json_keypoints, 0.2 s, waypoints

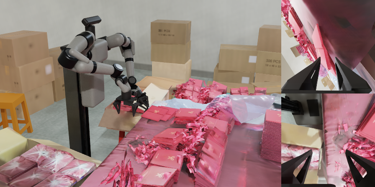R 300 -187 160, -1 -2 -100, 100 -2 -1, 89. L 278 221 33, 70 -43 -58, -32 53 -78, 39. Camera 945 -1637 856, -34 88 -34, 93 36 0
{"right": {"points": [300.8, -184.7, 279.6, 245.1, -186.2, 160.1, 354.4, -188.1, 159.2]}, "left": {"points": [194.0, 272.3, 102.4, 268.2, 236.7, 10.2, 287.0, 205.2, 56.3]}}

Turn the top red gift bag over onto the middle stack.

{"left": {"points": [210.3, 263.5, 100.9, 285.0, 225.9, 10.0, 303.3, 195.3, 56.7]}}
